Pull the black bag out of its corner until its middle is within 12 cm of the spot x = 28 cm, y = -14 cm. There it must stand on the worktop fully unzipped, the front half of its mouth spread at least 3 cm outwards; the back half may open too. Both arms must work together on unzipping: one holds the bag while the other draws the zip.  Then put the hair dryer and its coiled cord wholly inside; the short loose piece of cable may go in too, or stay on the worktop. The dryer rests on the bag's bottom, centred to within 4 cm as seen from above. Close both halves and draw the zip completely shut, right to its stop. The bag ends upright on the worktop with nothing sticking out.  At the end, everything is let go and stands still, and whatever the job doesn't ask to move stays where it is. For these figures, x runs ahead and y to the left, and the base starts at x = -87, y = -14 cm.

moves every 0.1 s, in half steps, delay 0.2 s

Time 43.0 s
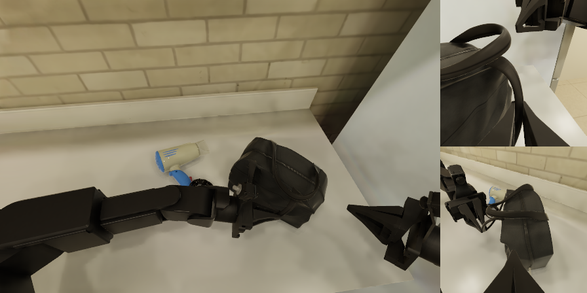C551 R561592287428531562565500576000e619584186 L533608289599516493493500400008e411588278

hold
L498492502500512500493
L498484500500522500493
L505490514500514500493
L509498519500506500493
L511502511500504500493
L510500507
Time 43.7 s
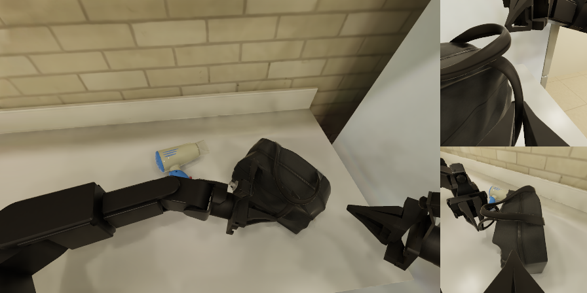C551 R561592287428531562565500576000e619584186 L531608288597516481481499402008e411588278

L512500503
L510500499
L510500499
L510500499
L510500499
L508500498
L506500498
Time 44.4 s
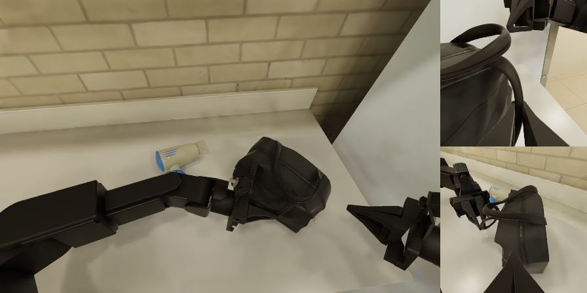C551 R561592287428531562565500576000e619584186 L531608289597516480480499402008e412588278

hold
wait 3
R475510511500506502500
R451520519500512502500
R431520520
R433510524
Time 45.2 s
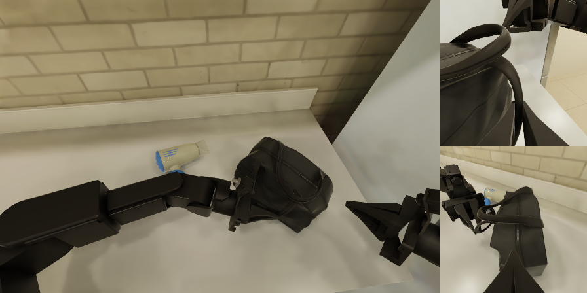C551 R560592290432530566570500572000e619584187 L532608289597516480480499402008e413588278

R452492536
R462480534504500500500
R490448532506506500500
R513422527506508500500
R536414538508510504500
